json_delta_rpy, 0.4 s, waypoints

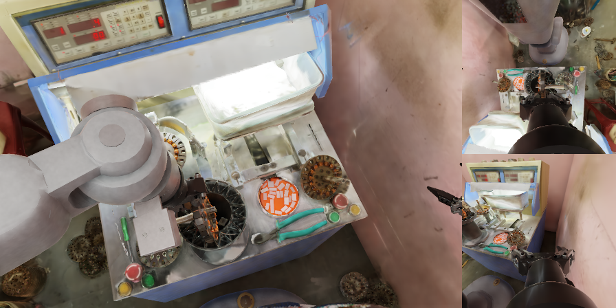R 295 -446 167, 74 30 -61, 37 -93 0, 101. L 302 89 244, 9 -17 -98, -10 98 -18, 13. Camera 118 54 832, 42 -8 -90, -18 -98 0

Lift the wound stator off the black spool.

{"left": {"position": {"x": 2.0, "y": 8.1, "z": 46.3}, "rotation": {"roll": -0.3, "pitch": -0.2, "yaw": 0.1}, "grip": 0.00}}
